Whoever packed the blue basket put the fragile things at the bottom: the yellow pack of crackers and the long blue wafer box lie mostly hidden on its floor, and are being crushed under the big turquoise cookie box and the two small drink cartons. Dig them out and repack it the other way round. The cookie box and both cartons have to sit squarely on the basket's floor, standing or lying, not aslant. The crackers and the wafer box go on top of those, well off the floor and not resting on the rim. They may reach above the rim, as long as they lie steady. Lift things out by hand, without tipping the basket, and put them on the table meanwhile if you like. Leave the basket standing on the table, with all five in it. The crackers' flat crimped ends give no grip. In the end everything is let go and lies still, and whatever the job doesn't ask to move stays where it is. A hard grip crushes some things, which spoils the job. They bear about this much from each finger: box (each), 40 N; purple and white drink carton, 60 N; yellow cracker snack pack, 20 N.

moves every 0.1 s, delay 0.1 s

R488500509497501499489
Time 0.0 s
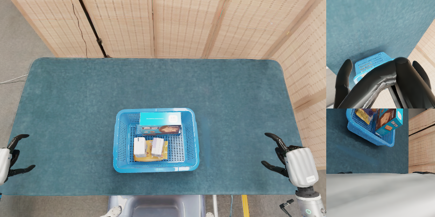C568 R588651276435560546488432572100e613597197 L386662274553571546490451587099e375592197

R476501517495502497489
R470500521494502497500
R471501521493502498500
R470500521493502498500
R481500513496501499500
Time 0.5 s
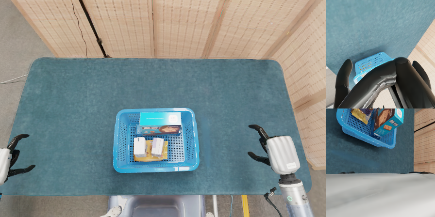C568 R576652284441568543488440579091e612593202 L386662274553571546490451587099e375592197

R480500513496501499500
R476502517494502497500
R467500520494501499500
R481501513496501499500
R478501512495501499500
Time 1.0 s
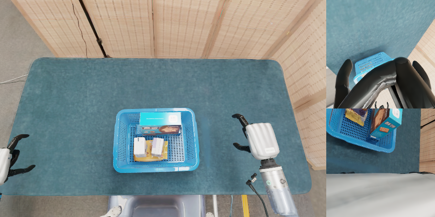C568 R564652292445574538487447584091e610591211 L386662274553571546490451587099e375592197

R474503515494502497500
R464501518494501499500
R478502511496501500500
R476501510496501500500
R473504513494503497500
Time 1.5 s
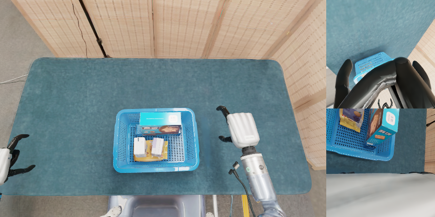C568 R553654299450580533487456589091e606592222 L386662274553571546490451587099e375592197

R462502514493502498500
R476502508495501499500
R475501506495501499500
R471503508494503497500
R460501509493502497500
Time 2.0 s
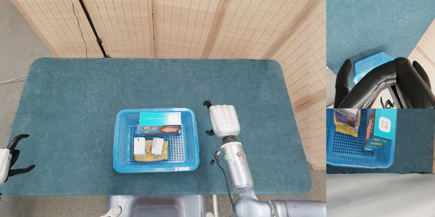C568 R540655304456586527489465593091e595593236 L386662274553571546490451587099e375592197

R476502505495502498500
R475501503496502498500
R471503504494503496500
R459501503492502496500
R475501501495502498500
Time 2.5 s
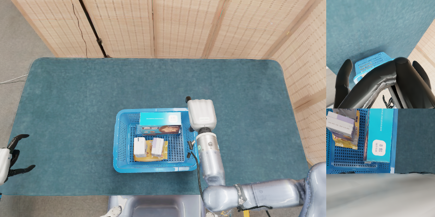C568 R525656307463591519491476597091e579593249 L386662274553571546490451587099e375592197

R474502500495501498500
R473504501493503495500
R465502500493502496500
R473503499495502498500
R480504499495502498500
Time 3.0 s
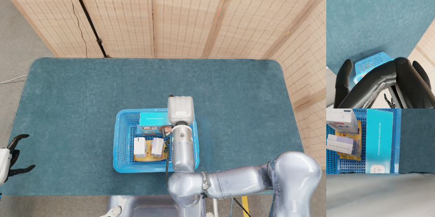C568 R511657308470595511494487599091e561592255 L386662274553571546490451587099e375592197

R484505499494502497500
R484504499495501497500
R487504498496501498500
R489504498497501499500
R491503499497501499500
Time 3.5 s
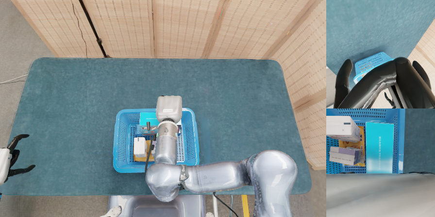C568 R504659308475597504496495600091e551592256 L386662274553571546490451587099e375592197

R492503499497500499500
R492502499497500499500
R492503499497501498500
R493502500
R496501499
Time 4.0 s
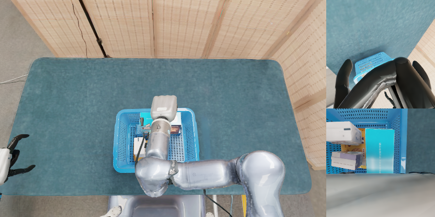C568 R500660308478598500498500600091e546592256 L386662274553571546490451587099e375592197

hold
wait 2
R499503500
R500506500
R500506500
R501506500
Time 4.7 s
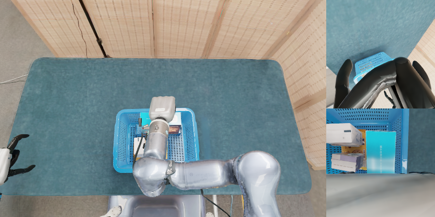C568 R500662307478598499498500600091e545593256 L386662274553571546490451587099e375592197

R501507501
R501508501
R501508501
R501508500
R501507500
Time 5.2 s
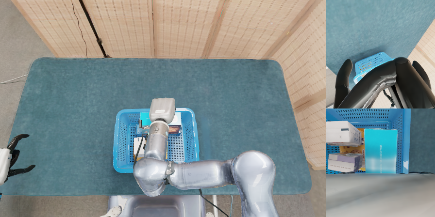C568 R500665307478598499498500600091e545595256 L386662274553571546490451587099e375592197

R501507501
R501508501
R501509501
R500508500
R501508500
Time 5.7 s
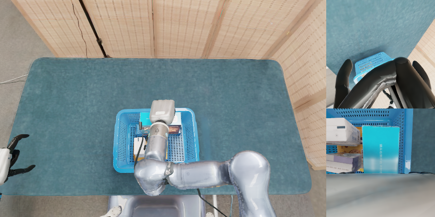C568 R500669307478598499498500600091e544597256 L386662274553571546490451587099e375592197

R501507501
R501504501
hold
hold
hold
R501501501500501500460
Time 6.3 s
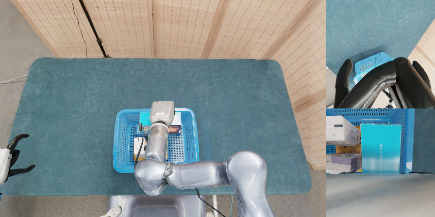C568 R500671307478598499498500600091e544599256 L386662274553571546490451587099e375592197

R501501500500501500460
R500500500500500500478
R500500500500500500492
R500500500500500500495
hold
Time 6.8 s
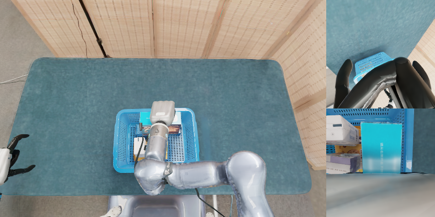C568 R500671307478598499498500600048e544598256 L386662274553571546490451587099e375592197

hold
R500491500500500500506
R500482500
R499469501
R499462501
R499474502
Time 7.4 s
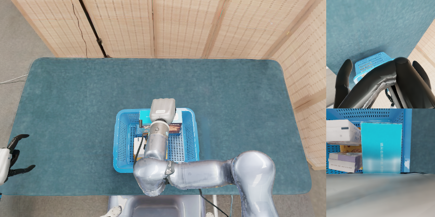C568 R500663307478598499498501600048e545594256 L386662274553571546490451587099e375592197

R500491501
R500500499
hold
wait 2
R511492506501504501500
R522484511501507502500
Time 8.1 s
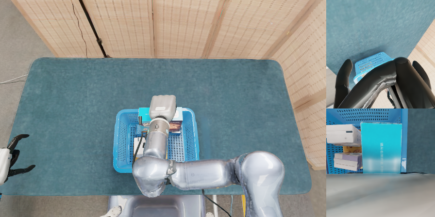C568 R500658307478597499499500600048e546591256 L386662274553571546490451587099e375592197

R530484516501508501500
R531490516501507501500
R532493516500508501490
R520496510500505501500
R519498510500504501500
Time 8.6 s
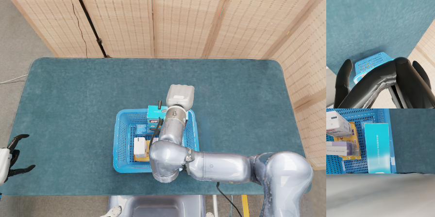C568 R514652315476597504512499599040e554588255 L386662274553571546490451587099e375592197

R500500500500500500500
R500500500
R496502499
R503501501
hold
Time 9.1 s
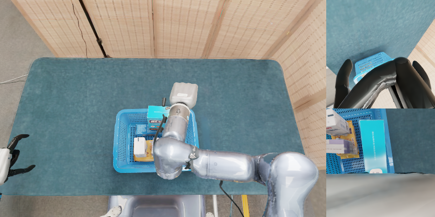C568 R516652316476597505512498599040e555588255 L386662274553571546490451587099e375592197

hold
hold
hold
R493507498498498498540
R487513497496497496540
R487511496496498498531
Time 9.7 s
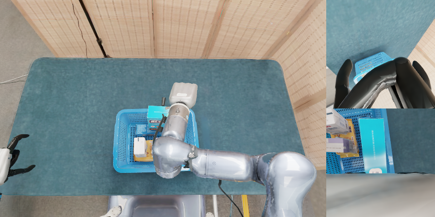C568 R515653316478598503511500599060e554588255 L386662274553571546490451587099e375592197

R490509496497498498516
R492509498497498497509
R490510497497497498500
R492508497498498499500
R494507498498499498500
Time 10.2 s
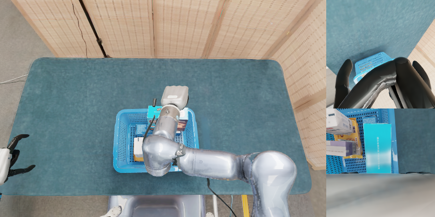C568 R511658315482598497507504600082e549590256 L386662274553571546490451587099e375592197

R494507498498499498500
R493507497498498499500
R494507497498498499500
R496505499
R497502499
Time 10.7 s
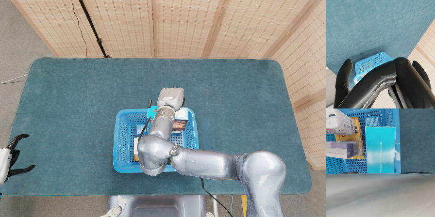C568 R508661314485599494505507600082e546591256 L386662274553571546490451587099e375592197

hold
hold
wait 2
R500504500
R499507500500502499500
R499506500
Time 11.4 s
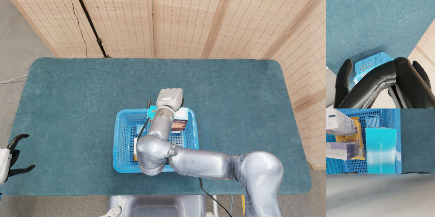C568 R508662314486599494505507600082e545592256 L386662274553571546490451587099e375592197

R499505500
R500506501
R500507501
R500508500
R501508501
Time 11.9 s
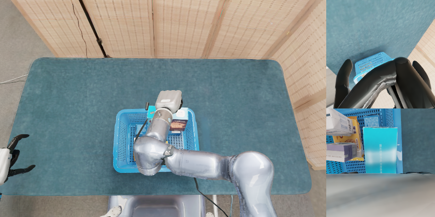C568 R507665314486599494506507600082e543594256 L386662274553571546490451587099e375592197

R501507500
R501507501
R500507501
R501508500
R501508500
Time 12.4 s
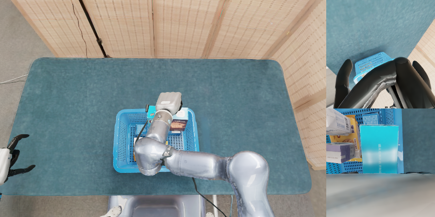C568 R507669314486599494506507600082e543596256 L386662274553571546490451587099e375592197

R501508500
R500507501
R500504501
hold
hold
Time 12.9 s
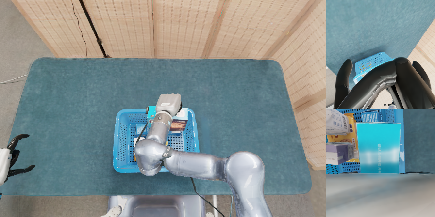C568 R507672314486599494506507600082e542598256 L386662274553571546490451587099e375592197

hold
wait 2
R500500500500500500460
R500500500500500500460
R500500500500500500475
R500500500500500500491
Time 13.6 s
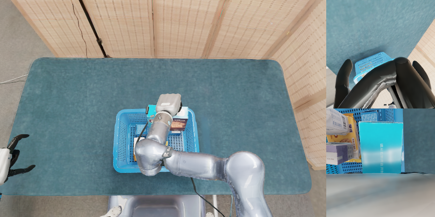C568 R507672314486599494506507600048e542598256 L386662274553571546490451587099e375592197

R500500500500500500491
R500500500500500500491
R500491500
R500482500
R500468501
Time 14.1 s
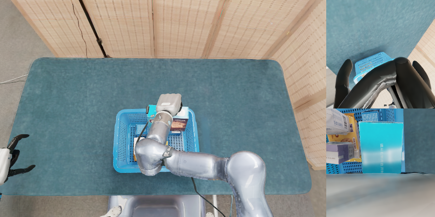C568 R508670314486599494506507600048e543597256 L386662274553571546490451587099e375592197

R499461501
R499474501
R498491500
hold
hold
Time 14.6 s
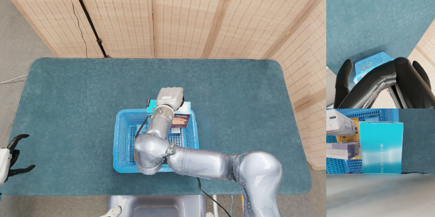C568 R508659314486599494507507600048e544591256 L386662274553571546490451587099e375592197

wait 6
R509489499501505500490
R518479497501510500490
R528479497502512500490
R532486495502511501490
R536489495501511500490
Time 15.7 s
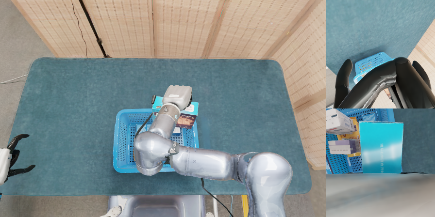C568 R515653312485599498518505598048e546588255 L386662274553571546490451587099e375592197

R523493498501507500490
R523496498501506500490
R530497496501507500490
R540496496501511500490
R524498497500507500490
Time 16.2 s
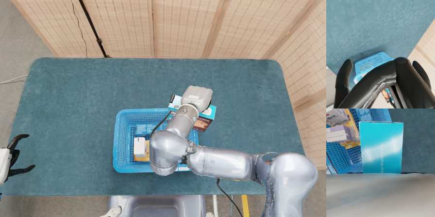C568 R529650310485599501532504595048e554586255 L386662274553571546490451587099e375592197

R523499497501506500490
R530500496501507500490
R540500496501510499490
R525500498501507500490
R524502497501506500490 L509501504499500500500
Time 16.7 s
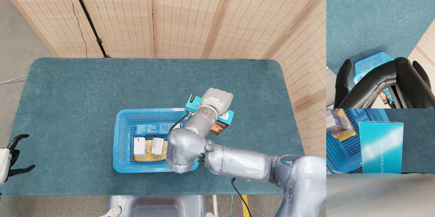C568 R544649308485599504544503590048e562586254 L386662274553571546490451587099e375592198

R530504496501508500490 L518503507498500500500
R539505495501510499490 L524503509498500500500
R525503497501506499490 L515501506
R521509497501506499490 L521502508498500499500
R523516497501508500490 L528504511496500500500
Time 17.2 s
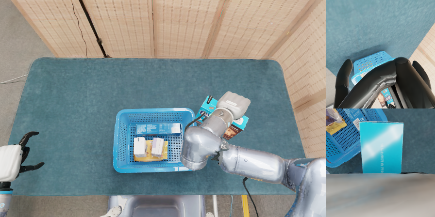C568 R556652307486599508555501584048e568587253 L393663277551574544490454588099e376593200

R530522494500510499490 L538504514496501498500
R521514496500507499490 L523502509
R514519496500506499490 L524503509498500498500
R511527497500507500490 L528505511497499500500
R513535494499508500490e494518502 L539503513496500499500
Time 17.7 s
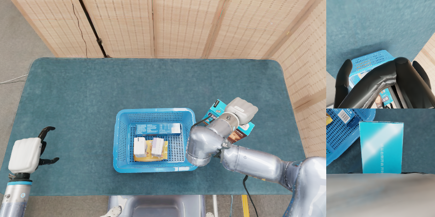C568 R565661305488599510565500576048e570593252 L407666282550576540490459591099e376596205

R509522497500506500490e495510502 L525502509
R506520497499504499490 L525502509498500498500
R505525498500505499490 L528504510497499500500
R505531497500506499490 L538503512497500499500
R504520498500504500490 L525502508
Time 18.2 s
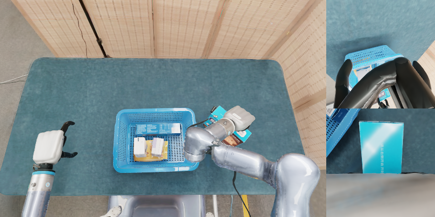C568 R569674303489599511573500569048e567600253 L421668288549579536490464593099e379604214

R502513499 L525501507497500499500
R502513501 L529503509496499501500
R502516499 L539502511496500499500
R502510499 L525501506
R502507500 L525499505498500499500
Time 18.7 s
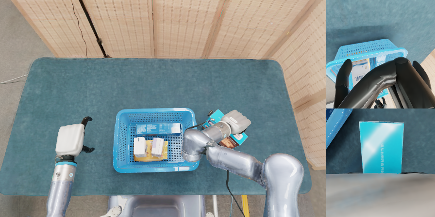C568 R569682303489599511574501567048e565606253 L436669292549582531490470595099e387613225

R502507501 L530501505496499500500
R502509500 L541500506495500499500
R503506500 L526499504497500499500
R503503500500501499524 L525497501497500499500
R502501501500501499524 L528496499495499501500
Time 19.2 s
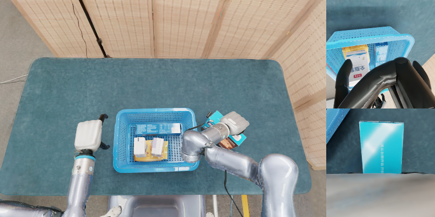C568 R569685303489599511574501567049e565608253 L449669294548584526490476596099e398620235

R501500500500500500512 L539494498494501500500
R501500500500500500505 L526496498496501499500
R502493500 L524495494496501499500
R501486500 L527494490494500500500
R500483500 L534493488493502499500
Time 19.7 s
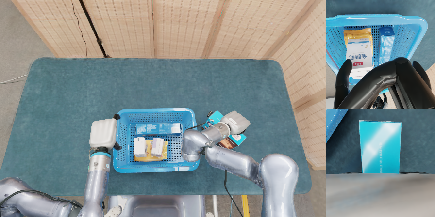C568 R570683303490599511574500567059e565607253 L463667292547586519490484598099e410623243

R499488500 L523495491495501499500
R500487500 L517499491496501499500
R499485500 L515503489495502500500e513509499
R500485500 L514504490495502500500e511508498
R499489500 L511503492497501498500
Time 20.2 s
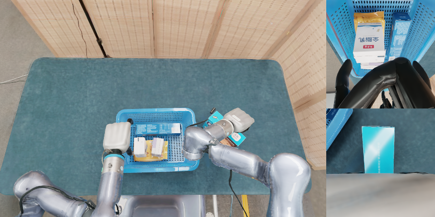C568 R570676303490599511575500567059e566603253 L474666287548587509494493600099e421626246

R499491500 L509502493498501499500
R499492500 L508501494498501500500
R499493499 L507501495498501500500
R499494499 L506501496498501500500
R499494500 L506502496497501500500
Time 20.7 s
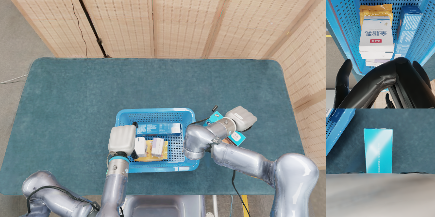C568 R570672303490599512575500567059e567600253 L478667284549587505495497600099e425627247

R499494500 L506502496
R499496500 L504501497
hold
hold
hold
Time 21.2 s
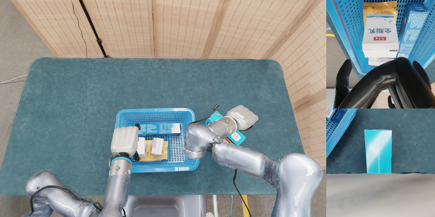C568 R570670303490599512575500567059e567599253 L480668283550587502496500600099e427628247

L500503500
L501506500
L501506500
L500506500
L499507500
L499508500
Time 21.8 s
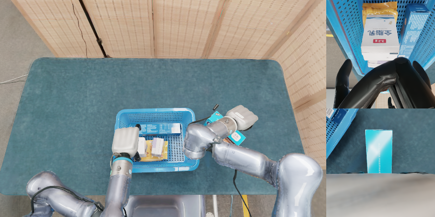C568 R570670303490599511575500567059e567599253 L480670283549587502496499600099e427628246

L500508500
L500508500e498497502
L500508499e498496502
L499507500
L500507500
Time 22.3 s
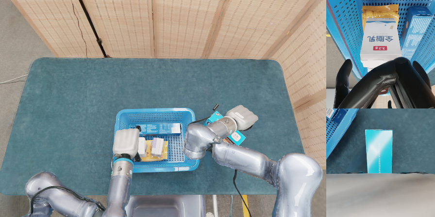C568 R570670303490599511575500567060e567599253 L480674283550587502496500600099e426628246

L500507501
L499508500
L500508500
L500508500
L500505500
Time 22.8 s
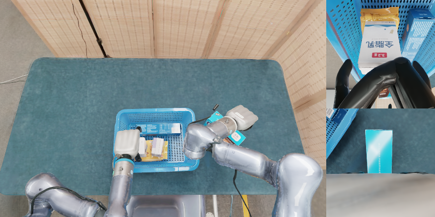C568 R570670303490599511575500567060e567599253 L480677283549587502496499600099e425629245

L499502499e499496502
Le499496503
hold
hold
hold
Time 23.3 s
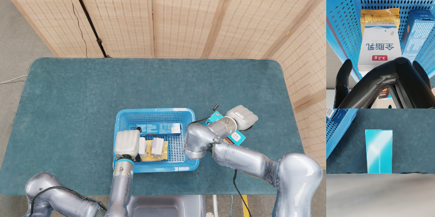C568 R570670303490599511575500567060e567599253 L480678283550587502496499600099e425629246

L500500500500500500460
L500500500500500500460
L500500500500500500479
L500500500500500500494
hold
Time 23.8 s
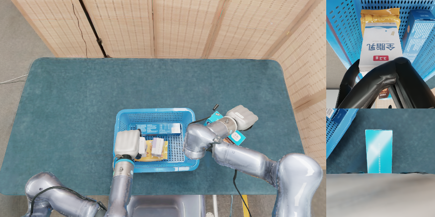C568 R570670303490599511575500567060e567599253 L480678283550587502496500600061e425628246

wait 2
L500491500500500500506
L500482500
L501469502
L501462502
L501475502
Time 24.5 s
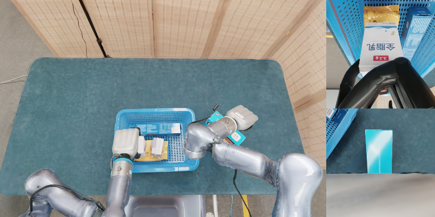C568 R570670303490599511575500567060e567599253 L480670282549587502496500600061e427626248

L501491501
hold
L501498501
L501499501
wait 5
R494499498500494500511 L495496509497504501500
R487498497501489501511 L490493517495509502500
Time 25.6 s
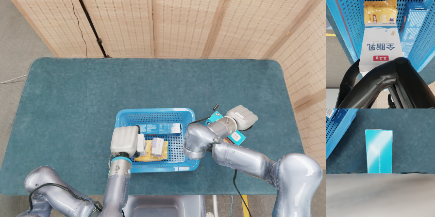C568 R569670303489599511573500568061e568598253 L480666283549587501498501600061e426623249

R487498497501488501507 L479491521496510501500
R488497497501488501500 L473492519497510501500
R487497497501487501500 L470492519497510502500
R488498497501487501500 L468492513498510501500
R488498497501488501500 L465492507499509499500
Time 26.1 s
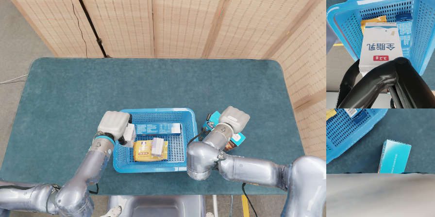C568 R561669301485598509556501583066e572596252 L468662293543589486517507598061e403611243

R487498497501488501500 L464493503499509499500
R492499499501493500500 L479495502500506499500
R493499499500493500500 L478498501501505498500
R489499498500489501500 L471499498501509498500e473472460
R486499497501487501500 L460499499500509499500e475461457
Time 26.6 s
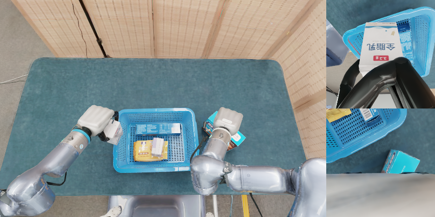C568 R555668299482598507539501592066e575594251 L454659294542589480532506594061e385601226

R493499498500493500500 L476500498500506500500
R492499498500492501500 L481508497500506497500
R488499497500489502500 L477517496500511497500
R486499496500487501500 L467521496499509498500
R486499497501488501500 L476525496500509497500
